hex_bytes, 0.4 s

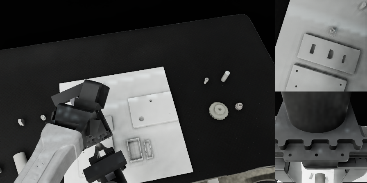R -109 683 166, -45 18 87, 89 -1 46, 12. L -121 668 186, -16 94 30, 88 0 47, 47. Camera 763, 0 89 46, 100 0 0

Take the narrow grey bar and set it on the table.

8008008007FA80680CFFF80C8087FB7F5810802FFF
